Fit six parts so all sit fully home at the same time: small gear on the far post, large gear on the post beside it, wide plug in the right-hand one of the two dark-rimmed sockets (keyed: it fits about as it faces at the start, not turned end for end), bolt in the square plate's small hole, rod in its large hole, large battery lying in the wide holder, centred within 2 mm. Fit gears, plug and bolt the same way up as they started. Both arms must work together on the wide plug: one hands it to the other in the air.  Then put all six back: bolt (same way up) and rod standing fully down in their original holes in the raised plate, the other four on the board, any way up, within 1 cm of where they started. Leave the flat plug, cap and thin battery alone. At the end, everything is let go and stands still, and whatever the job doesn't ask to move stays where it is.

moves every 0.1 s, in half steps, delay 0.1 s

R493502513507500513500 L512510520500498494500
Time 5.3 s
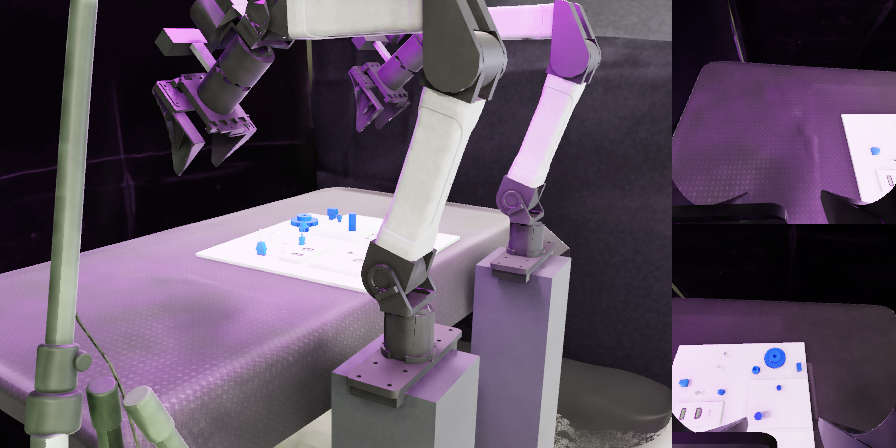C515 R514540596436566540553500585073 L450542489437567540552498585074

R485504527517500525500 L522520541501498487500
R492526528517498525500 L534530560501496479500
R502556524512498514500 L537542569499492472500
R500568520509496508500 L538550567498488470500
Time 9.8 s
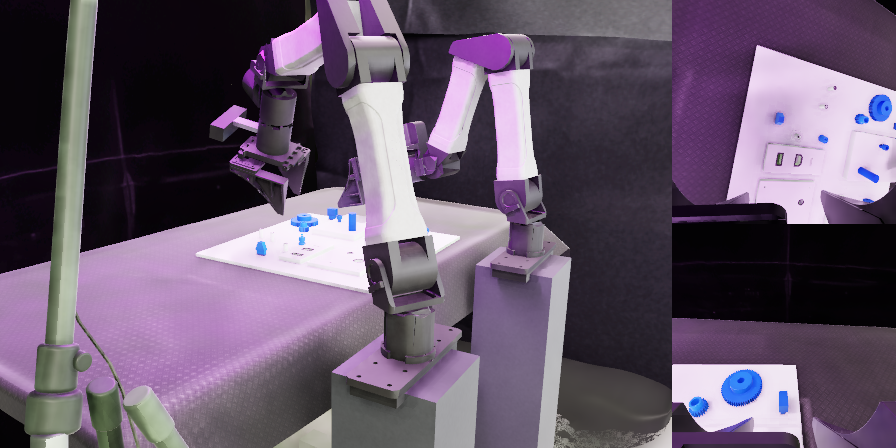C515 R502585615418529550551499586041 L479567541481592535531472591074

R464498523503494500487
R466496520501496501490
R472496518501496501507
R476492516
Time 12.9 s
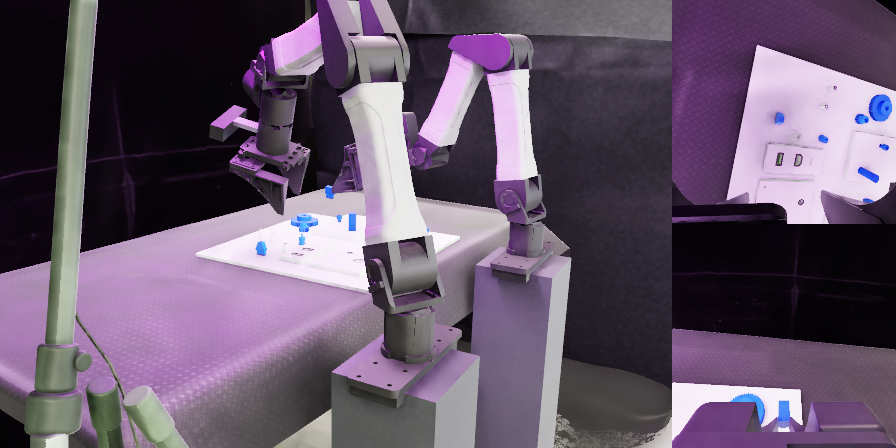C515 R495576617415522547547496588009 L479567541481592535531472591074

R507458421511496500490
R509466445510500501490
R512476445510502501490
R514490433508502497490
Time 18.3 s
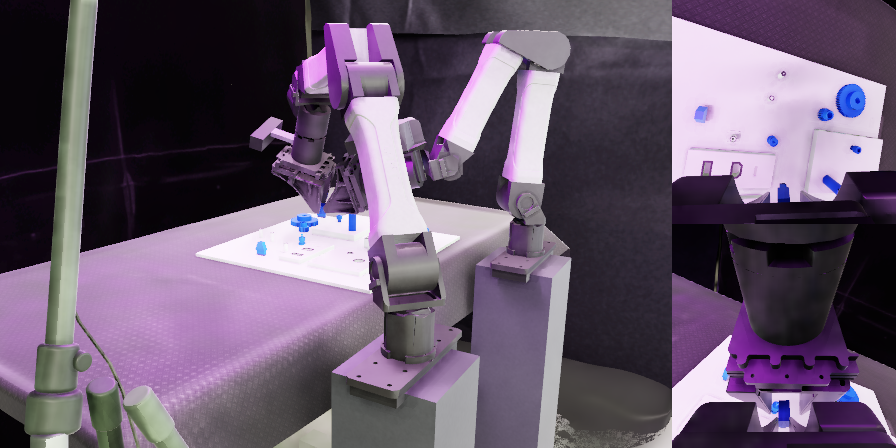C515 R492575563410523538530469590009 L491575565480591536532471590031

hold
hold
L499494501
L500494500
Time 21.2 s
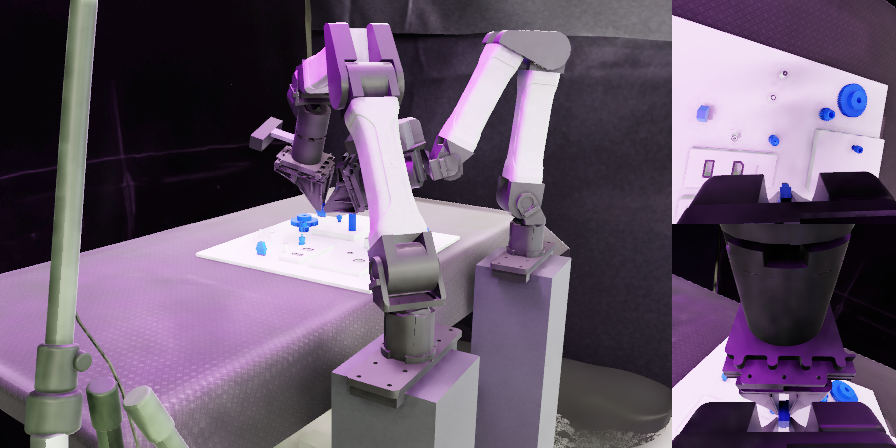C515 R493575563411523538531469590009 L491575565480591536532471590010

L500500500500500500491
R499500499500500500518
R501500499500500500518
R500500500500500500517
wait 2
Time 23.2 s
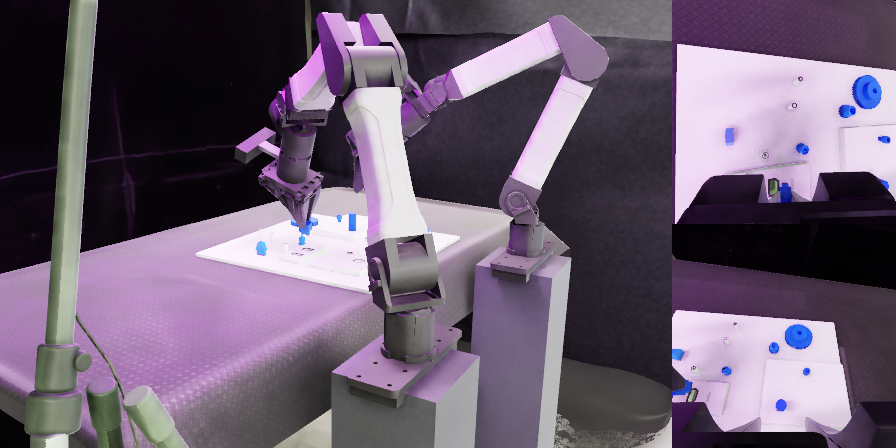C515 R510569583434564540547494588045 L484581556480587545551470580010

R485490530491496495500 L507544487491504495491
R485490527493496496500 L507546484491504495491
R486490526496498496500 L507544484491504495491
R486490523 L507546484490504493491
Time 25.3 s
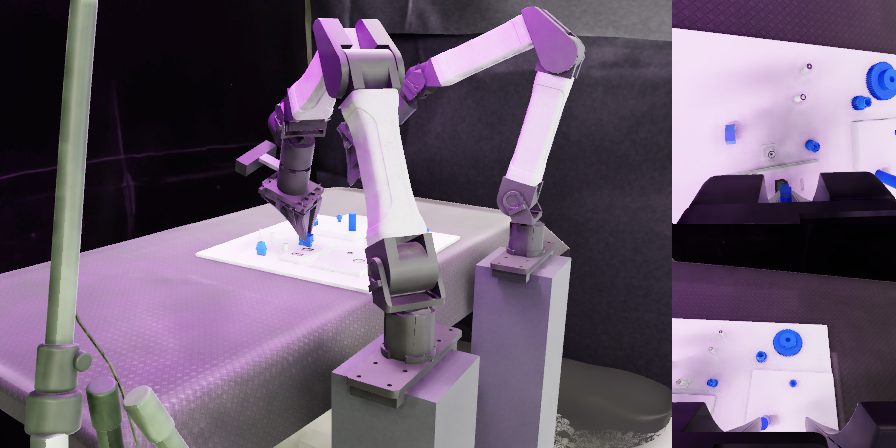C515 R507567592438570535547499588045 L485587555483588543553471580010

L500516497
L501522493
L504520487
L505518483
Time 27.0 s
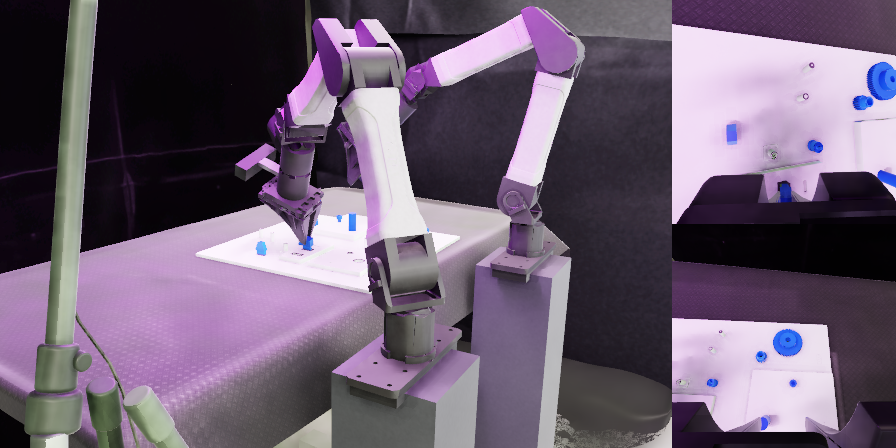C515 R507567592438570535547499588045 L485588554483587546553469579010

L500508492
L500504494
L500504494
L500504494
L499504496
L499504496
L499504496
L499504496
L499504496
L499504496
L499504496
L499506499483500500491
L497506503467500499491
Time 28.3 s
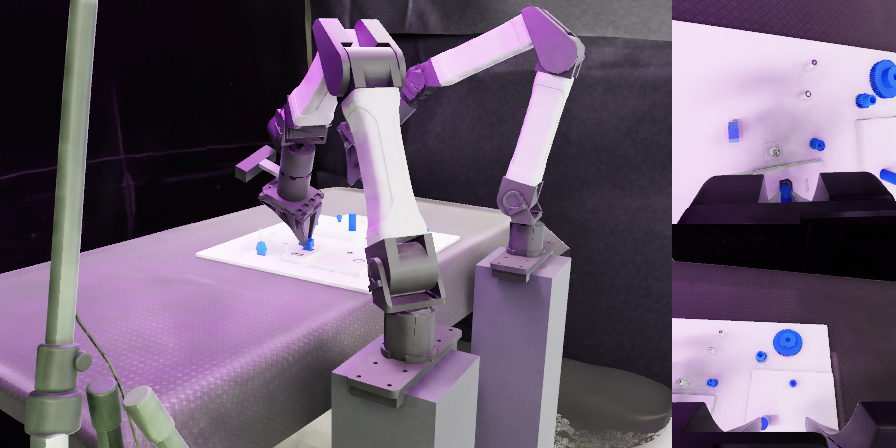C515 R507567592438570535547499588045 L485589553483588544552470580009

L495508511458500501491
L492512517458502501491
L492516517460502504491
L493518519465500505491
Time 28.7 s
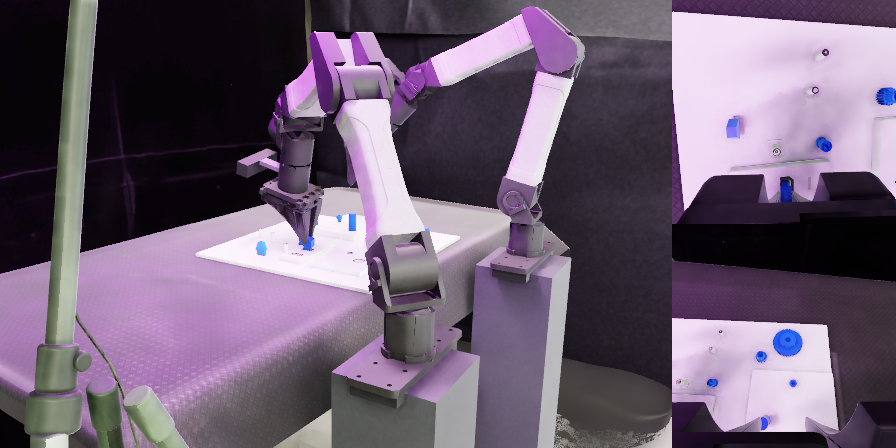C515 R507567592438570535547499588045 L486589554486597519552491585010

L493516516479500505491
L492514514492500506491
L493508513
L495506511
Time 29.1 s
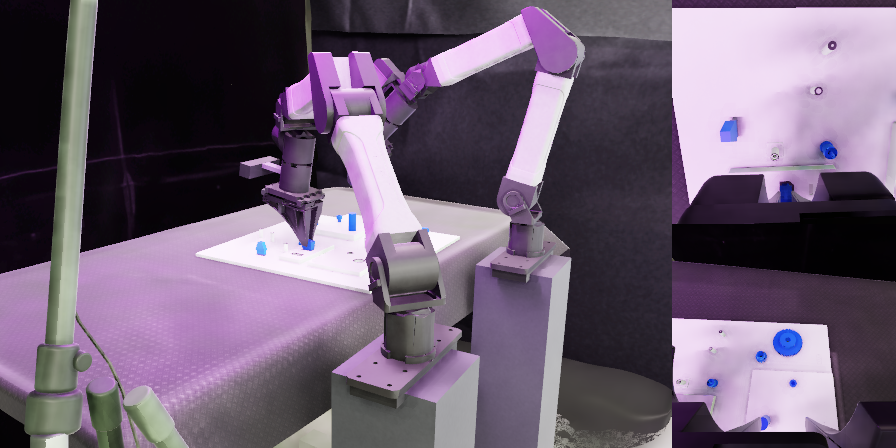C515 R507567592438570535547499588045 L486590554485598510553499585009

L492506511
L493506510
L493506510
L493506510
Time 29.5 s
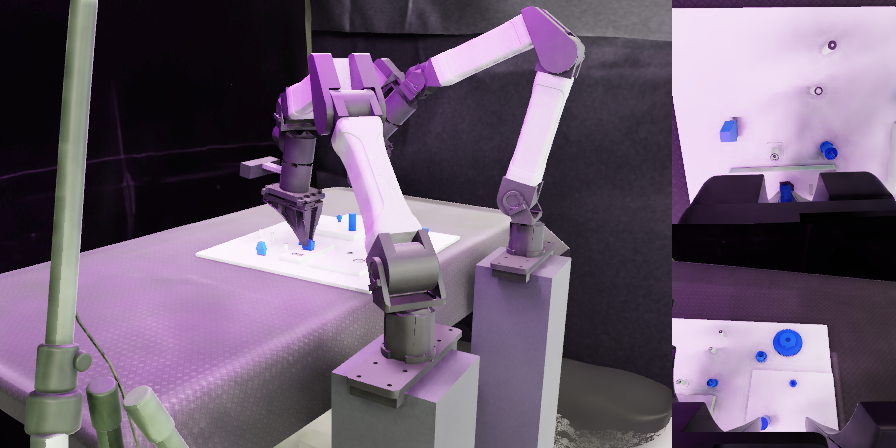C515 R507567592438570535547499588045 L486590554485598509553500585009

L495504509
L495504509
L496502507
L496502504
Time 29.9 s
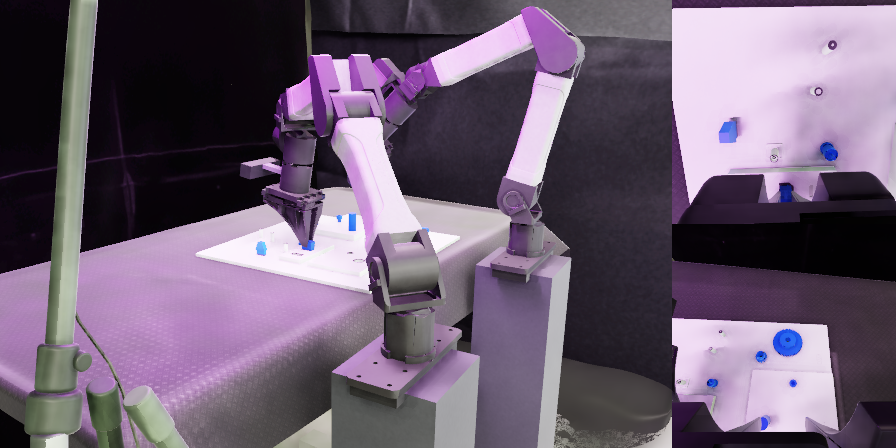C515 R507567592438570535547499588045 L486590555484598509553501585009

L496502504
L496502504
L496502504
L496502504
L496502504
L496502504
L496502504
L497502503
L497502503
L497502503501500501519
L497502503501500501519
L497500503501500501517
L506492508506500497500
L506492508506500497500
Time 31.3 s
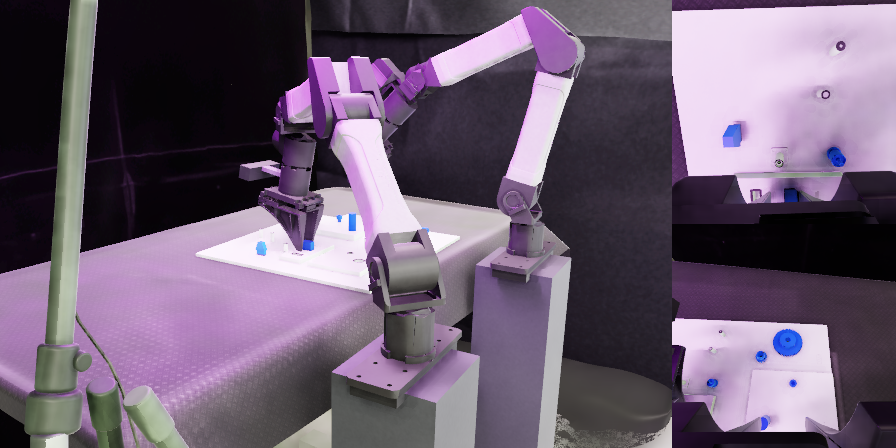C515 R507567592438570535547499588045 L485592554482598507553504585028

L506492508504498496500
L504492507504500496500
L506492508506500497500
R482500513497500497500 L507468507508500497500
R461500526494500492500 L506446506511500500500
R440502539491500489500 L506418497514500500500
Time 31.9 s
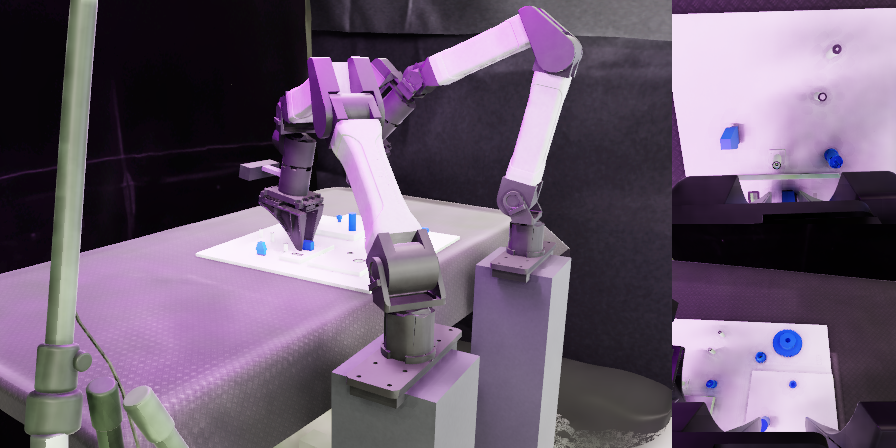C515 R506567593439572534548499588045 L484592555482598508553503585028

R431502542493500487500 L501392493517500503500
R431502540493500487500 L501370490520500505500
R433512538491500486500 L498358479523500508500
R434524539490500485500 L492362468521500509500
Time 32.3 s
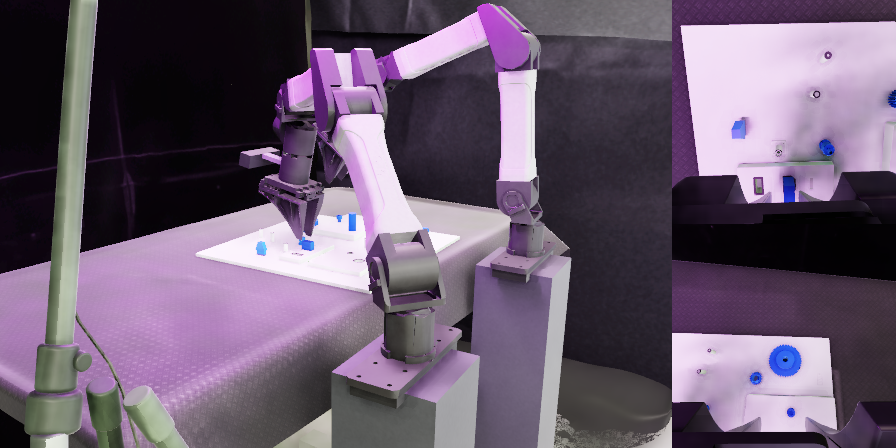C515 R495568600446579531549499587045 L484584554481597512553500585028

R434534542490500482500 L488370455517500511500
R457526528493500487500 L488404461511500508500
R466532520493498490500 L485414449509500511500
R472538518491498489500 L482416438509502514500
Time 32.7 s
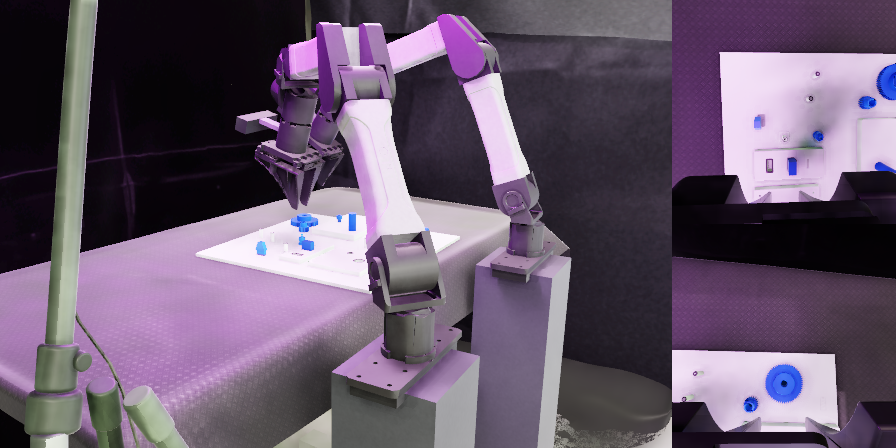C515 R485573606455585527549498587045 L483570551476595519552496585028

R465550522491498486500 L476406430512502517500
R478556512491498486500 L469396428517502522500
R487550504493498490500 L467398424519502524500
R493540502496498493500 L469408417516502524500
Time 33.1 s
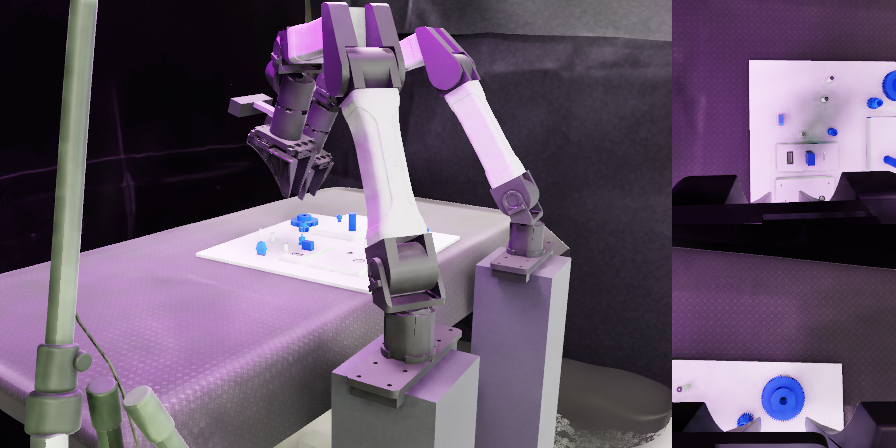C515 R481582609462590523549499587045 L478560540468592524552496586028

R496522501 L467424413513502524500
R497514500 L467432410513502524500
R499508499 L470438407512502525500
R499508499 L471442406512502525500
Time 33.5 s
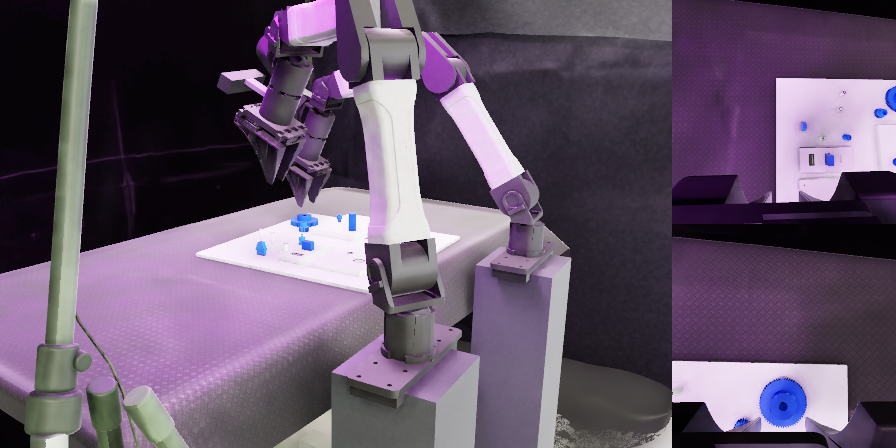C515 R480584609463590522549499587045 L473554530460587529551495586028

R499508499 L471446406512504525500
R499508499 L470452404510504524500
R499508499 L471460403508504524500
R499506499 L474468403508506524500
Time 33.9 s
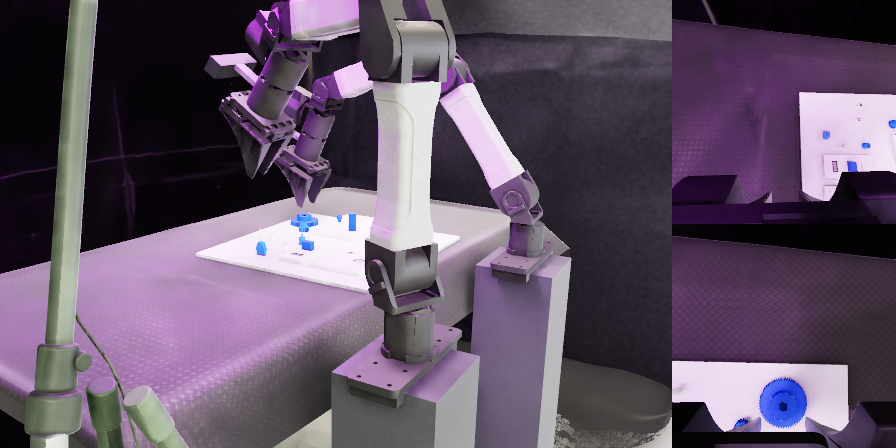C515 R481584609463590522549499587045 L466549516449579533550496587028

L477472406507506521500
L480476408506508520500
L481478413507510518500
L486482420506512517500
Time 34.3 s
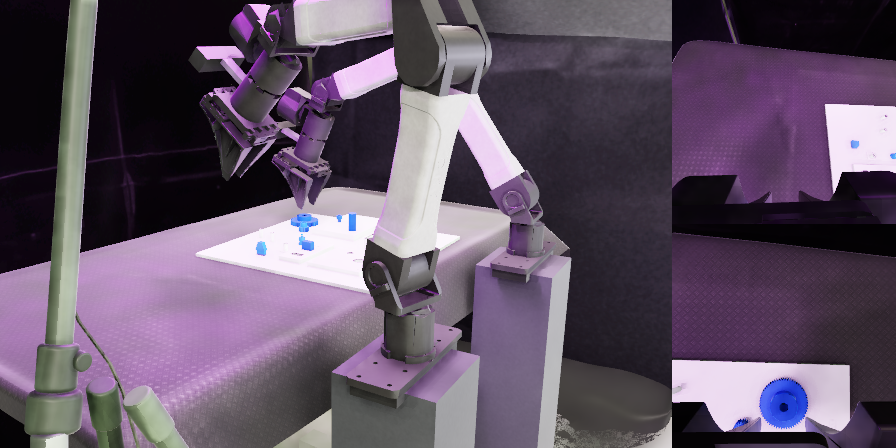C515 R481585609463591522549499587045 L459547501439572534547498588028

L498484445506512511500
L502484458504514510500
L502486460504514507500
L502486458504512507500
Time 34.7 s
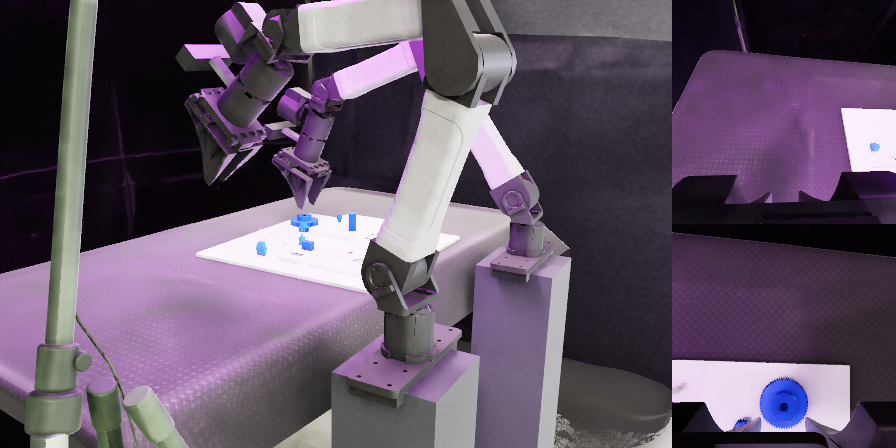C515 R480585609463591521548499587045 L455548490435568535547500588028

L504484465506512508500
L508484474506512508500
L511484486504512507500
L514488491504510504500
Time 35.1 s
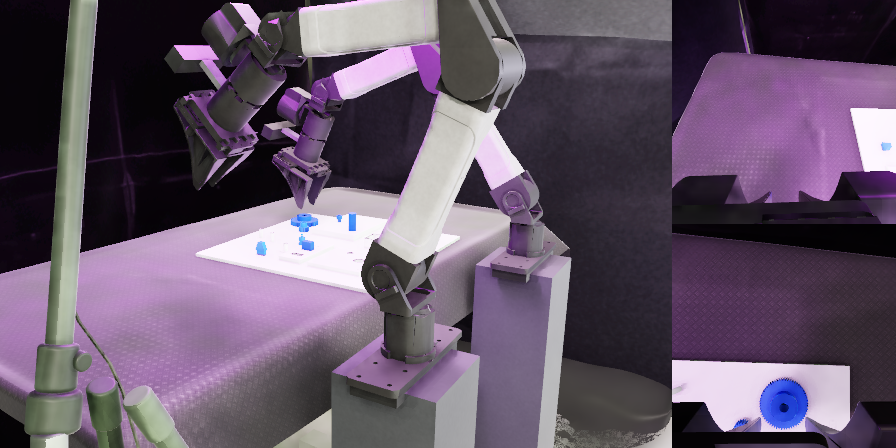C515 R480585609463590522548499587045 L453548485435566536548500588028

L513492493504508504500
L511496488503508503500
L511496486503506503500
L511496486503506503500
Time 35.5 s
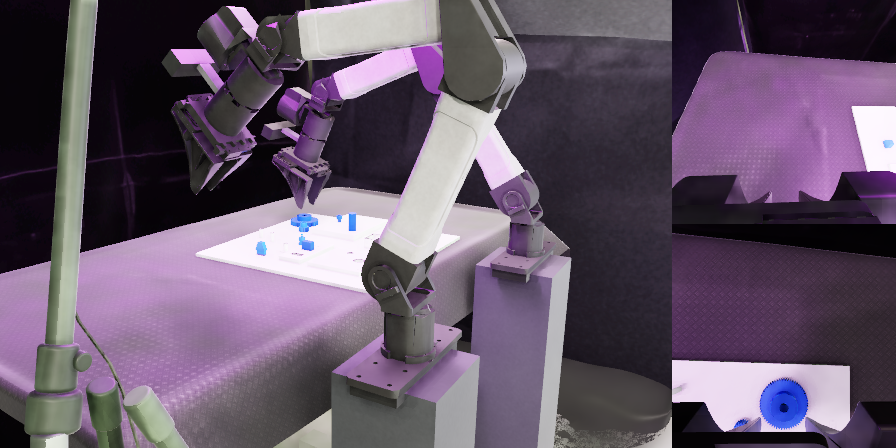C515 R480585609463590522548499587045 L452549483435567537549500587028

L511494488503506503500
L514490494504508504500
L513486498504508504500
L516486498504506504500
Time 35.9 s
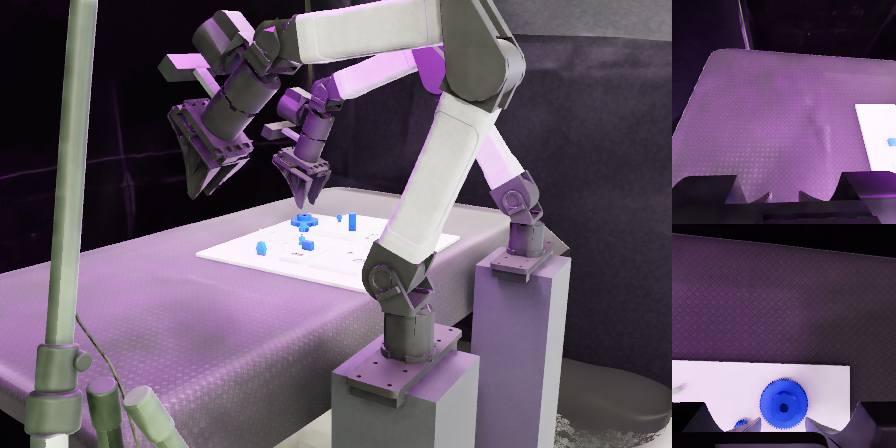C515 R480585609463590522548499587045 L452550482436567537549499587028

L516484498504506504500
L516484498504506504500
L511486500503504503500
L508494500
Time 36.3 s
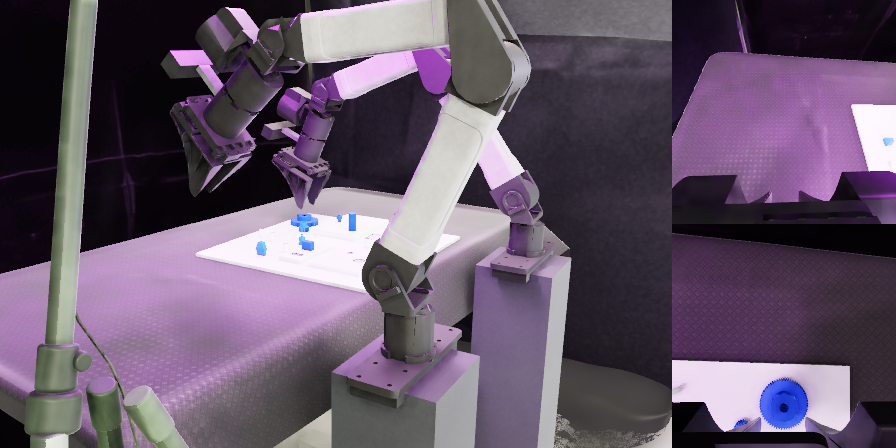C515 R480585609463590522548499587045 L453548482435565540551499586028

L504500499
L504502499
hold
hold
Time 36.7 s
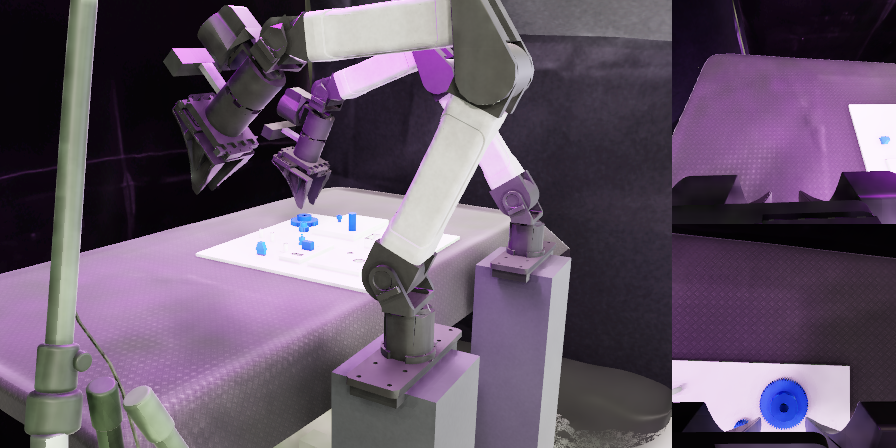C515 R480585609463590522548499587045 L453548482436565540552499585028

hold
R496510501499500499500
R493518504497500497500
R489522506
R490514504
R493508504499500499500
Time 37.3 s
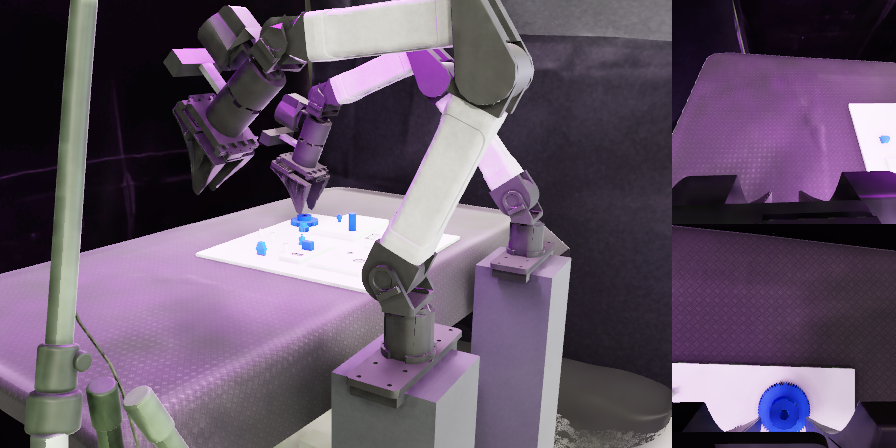C515 R480588609465591520548499588045 L453549482436565540552499585028

R493504504
R494508503499500499500
R497514503
R497512503
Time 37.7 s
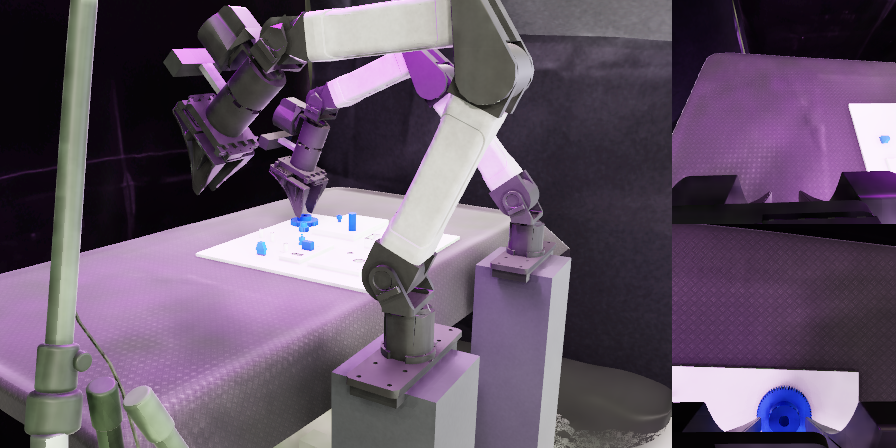C515 R479591610466592520548499588045 L453549482436565540552499585028

R499504501
R497498503
R499496501
R499496501
R499496501
R499496501
R499498501
R499496501
R499498501
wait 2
R499498501
hold
R499498501500500500474
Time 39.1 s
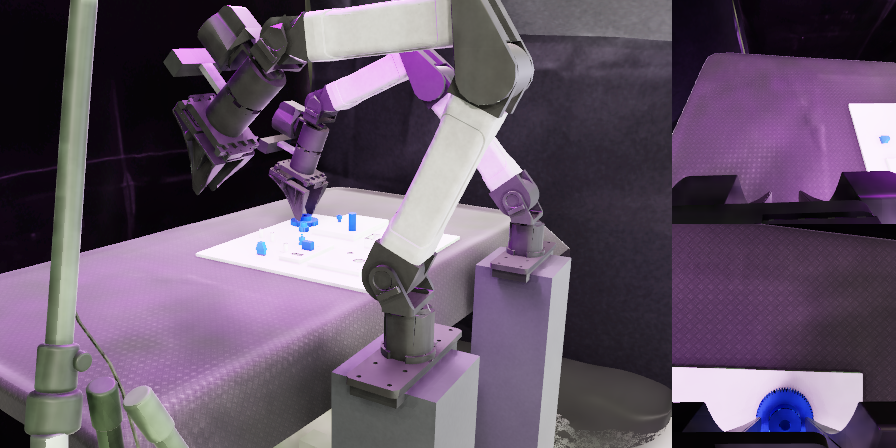C515 R479592610466592519548499588045 L453549482436565540552499585028

R499498501500500500474
R499498501500500500487
R503502500499500499490
R503502500500500497490
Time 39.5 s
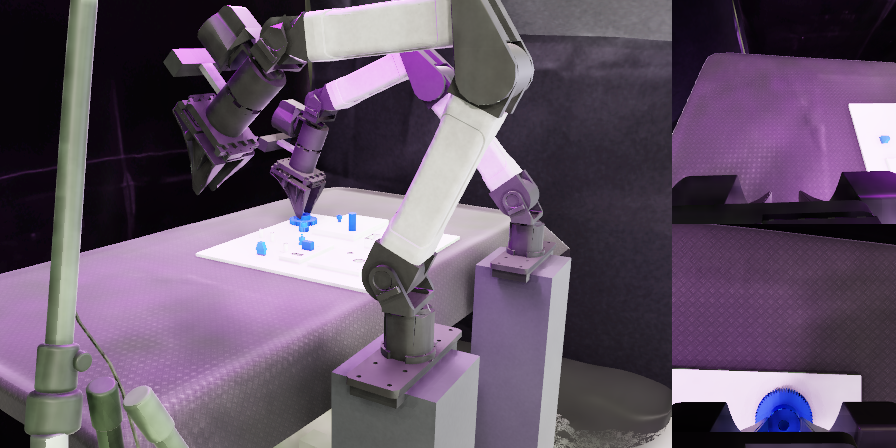C515 R479591610466592520548499588030 L453549482436565540552499585028

R501502499500500497490
R503486497500500500490
R504470499503500503490
R500442489506498511490
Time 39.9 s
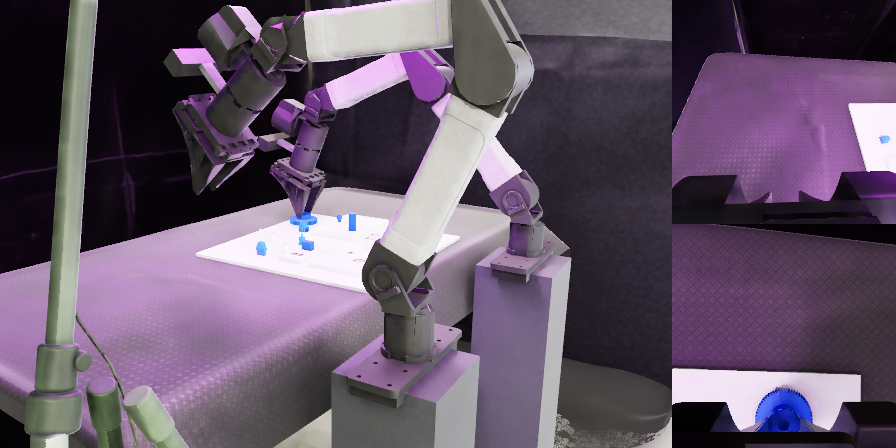C515 R479591610466592519548499588030 L453549482436565540552499585028

R497412480509496517490
R489404454510490524490
R483410431512484528490
R483434414509480525490
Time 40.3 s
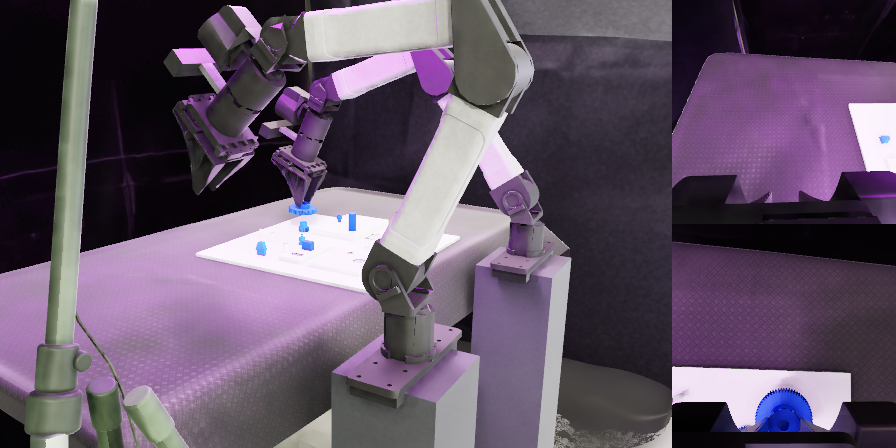C515 R478582609459588523547499588030 L453549482436565540552499585028

R483464400506478520490
R485482400505478518490
R488488403506478517490
R490486401506478520490
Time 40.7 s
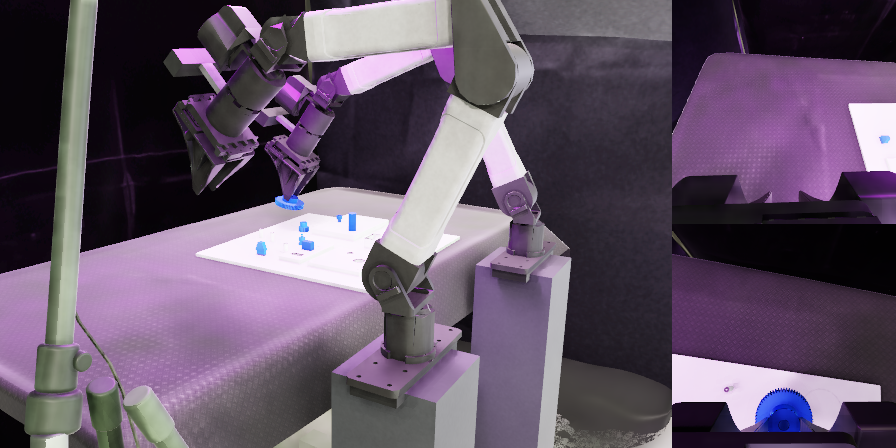C515 R472578596446581521537500593030 L453549482436565540552499585028

R488482403507478521490
R491482408506480520490
R500482436503488511490
R505496452503490506490
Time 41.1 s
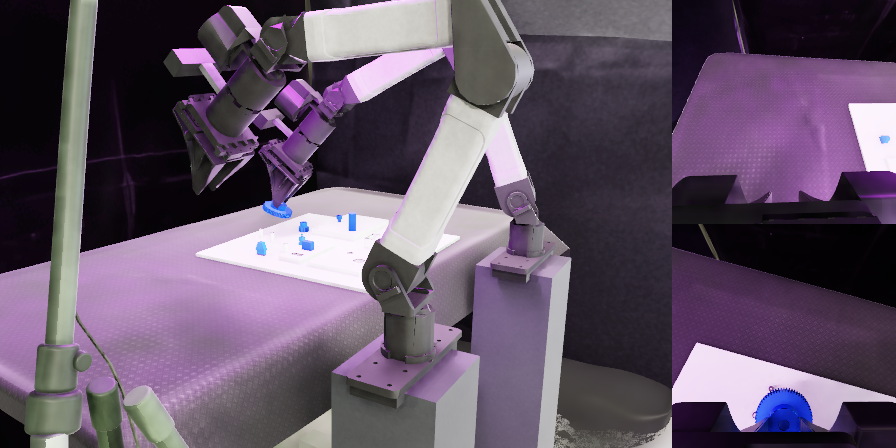C515 R467578582435574517526500597030 L453549482436565540552499585028

R504506462503492506490
R505512463503494506490
R508514460503494503490
R509510467
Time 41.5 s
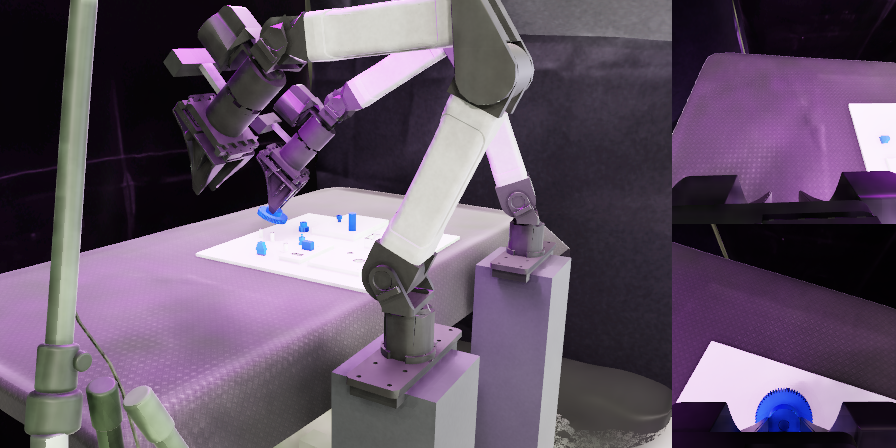C515 R466580576432572515521500598030 L453549482436565540552499585028

R511510477501496499490
R512514487
R513520490501500496490
R514526488500500494490
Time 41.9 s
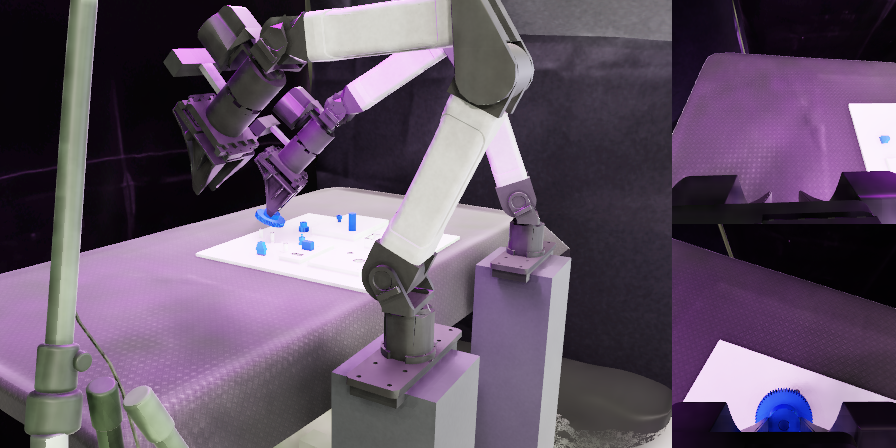C515 R465581575431571514520500598030 L453549482436565540552499585028

R514532488500500492490
R514534488500500492490
R514530488500500492490
R514522488
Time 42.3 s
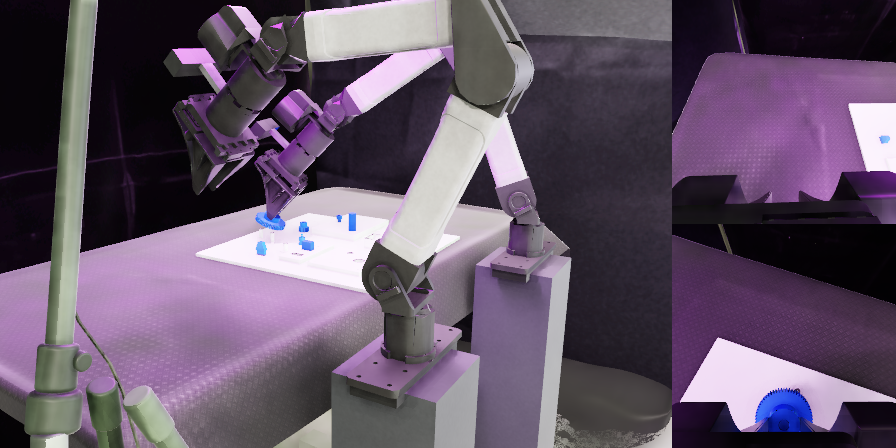C515 R465582575432572514520500598030 L453549482436565540552499585028

R514516488
R514516488
R513516490
R513516490
R511512494
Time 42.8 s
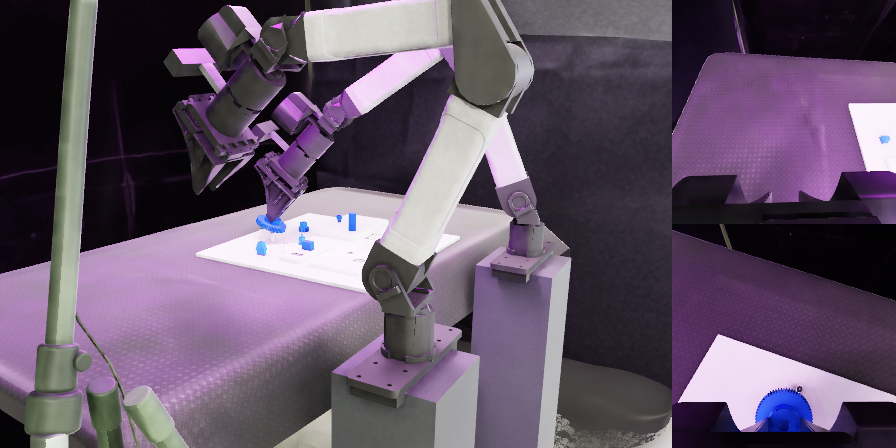C515 R466584574433573513519500598030 L453549482436565540552499585028

R507506498
hold
hold
hold
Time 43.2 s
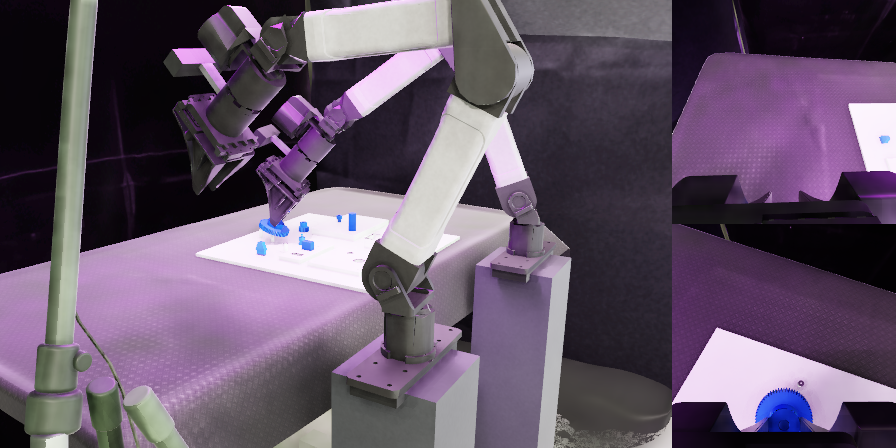C515 R467585574434574514520499598030 L453549482436565540552499585028

hold
R499502499
R499508499499500499490
R497510497
R496510499
R494510500
R493510502
R490508502
R487504502
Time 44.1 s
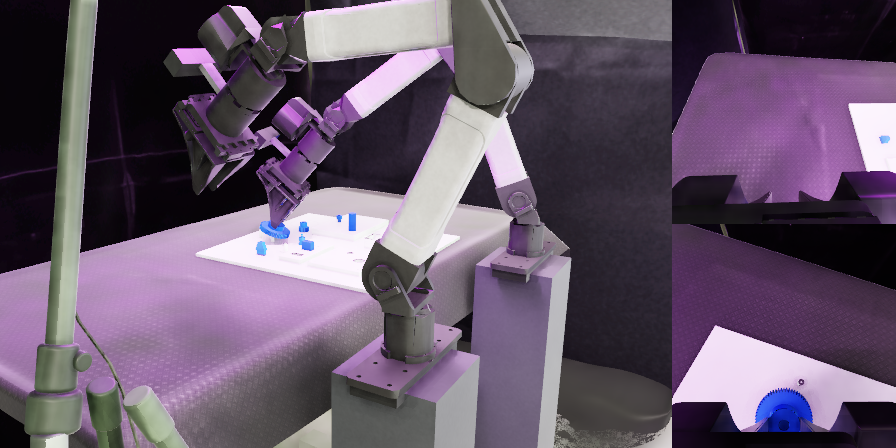C515 R467587574435575514520499598030 L453549482436565540552499585028

R486506503497500489490
R486508503494500475490
R485508505494500480490
R485508505497500494490
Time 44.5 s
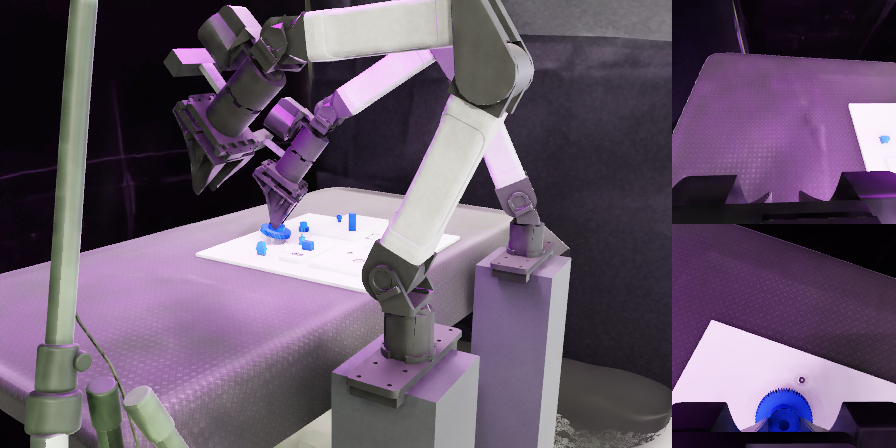C515 R467587574442580512519499598030 L453549482436565540552499585028

R489508503
R492508503
R492510503
R492510503
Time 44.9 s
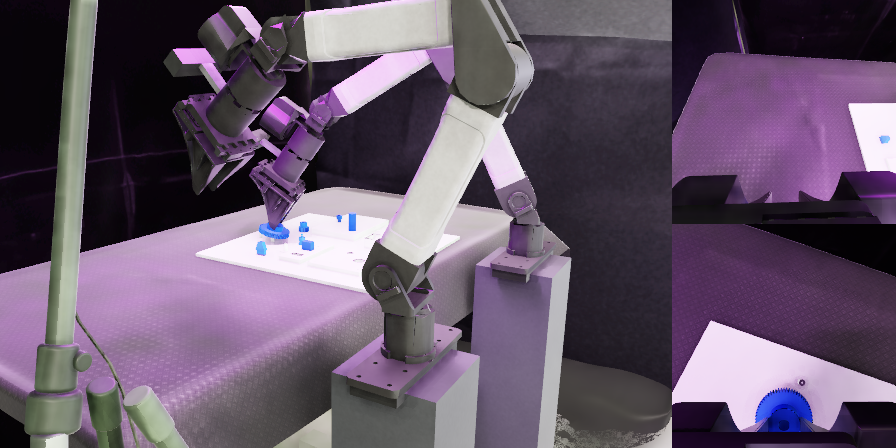C515 R467587574443581512519499598030 L453549482436565540552499585028

R493508502
R496502501
R499494501
R499492501
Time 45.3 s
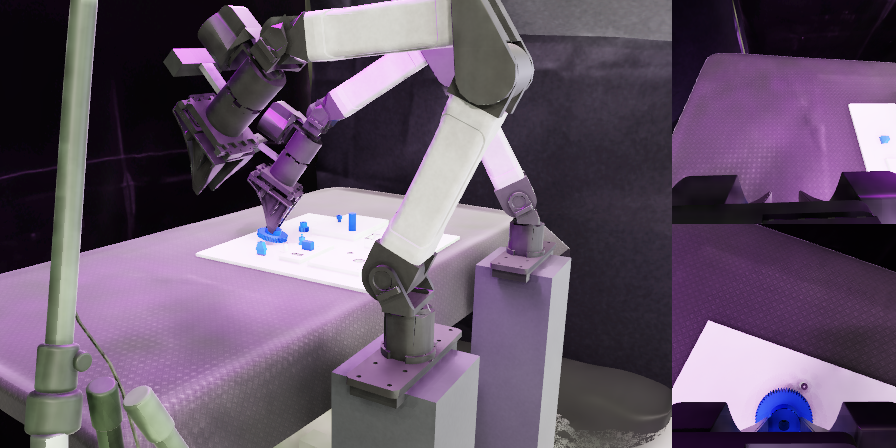C515 R466589574443582511519500598030 L453548482436565540552499585028

R497492500
R499494499
R499494499
R499494501
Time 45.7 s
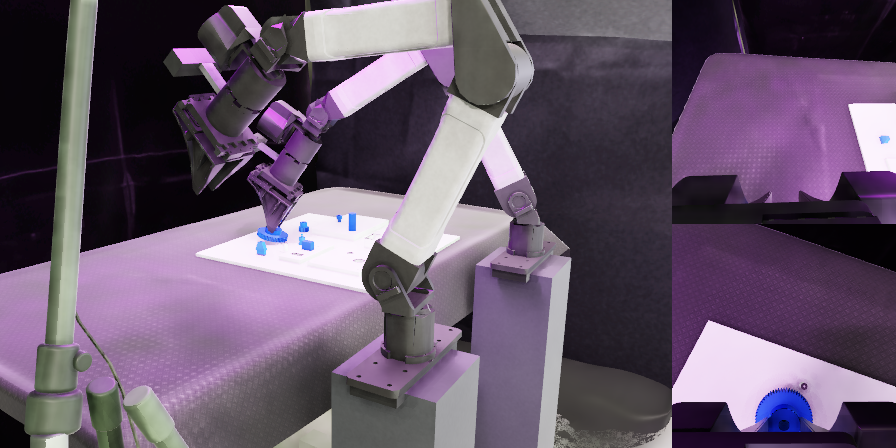C515 R466589574444582511519500598030 L453548482436565540552499585028

R499494501
R497494500
R499494499
R497498500497500486490
R496500501494500472490
R493510502494500469490
R489522503495500473490
R490528502497500483490
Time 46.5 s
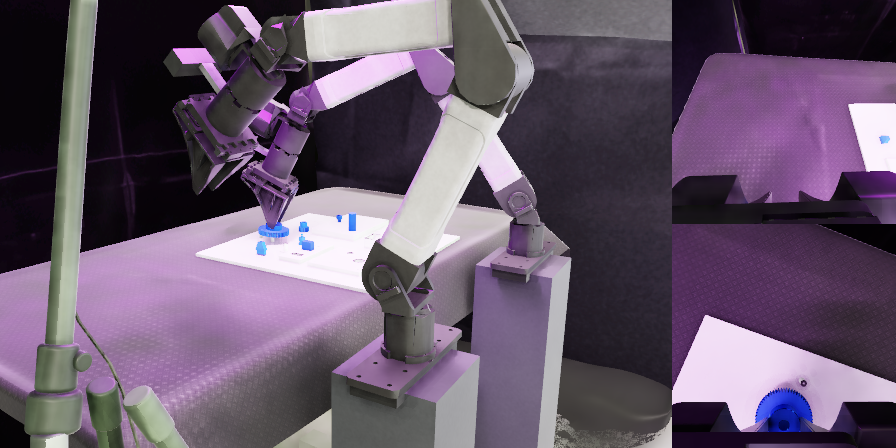C515 R466587574458591509519500598030 L453548482436565540552499585028

R493532502498500490490
R497528500497500494490
R497516500
R497508500
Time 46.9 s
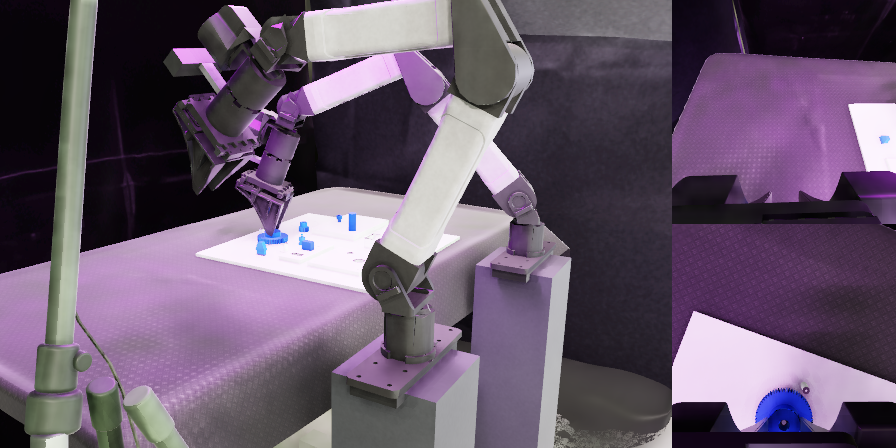C515 R465591574463592508519500598030 L453548482436565540552499585028

R497506497
R497506497
R497506497
R499506499
R499506499
R499506499
R497504500
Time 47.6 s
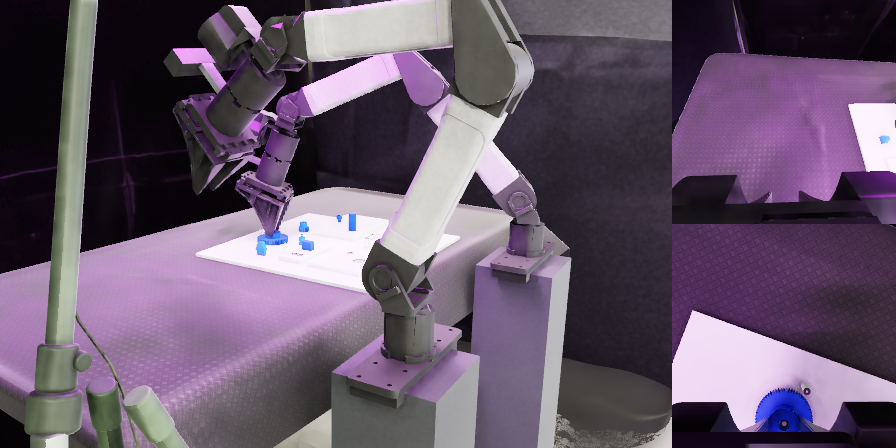C515 R465591574463593507519500598030 L453548482436565540552499585028

hold
hold
hold
hold
R500502500500500500516
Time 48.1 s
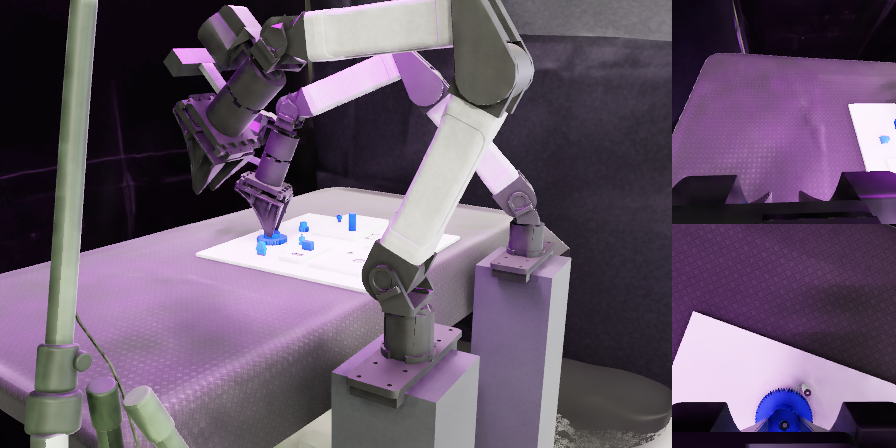C515 R465591573463593507519500598030 L453548482436565540552499585028

R500502500500500500516
R500502500500500500513
hold
hold
